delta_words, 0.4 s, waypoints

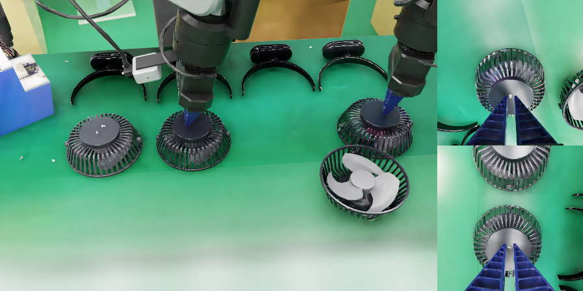R -66 559 565, -27 96 0, -13 -4 99, 13. L 310 559 589, -1 100 -2, -28 -2 -96, 13. Camera 624, -1 75 67, 100 1 0

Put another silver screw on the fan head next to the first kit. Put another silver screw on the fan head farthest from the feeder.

R left 13 up 19 near 11 tipnear 4 cw 13 open 8 L left 2 up 17 away 47 cw 9 open 8
